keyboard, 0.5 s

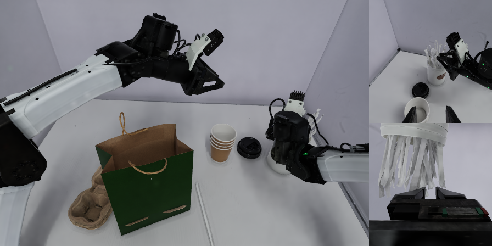R 334 446 538, 45 15 88, -89 11 44, 16. L 90 304 514, 90 36 24, 26 0 -97, 31. Camera 676, 2 66 75, 100 -3 0

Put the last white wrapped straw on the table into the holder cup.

R> a23 r9 s38 k1 q1
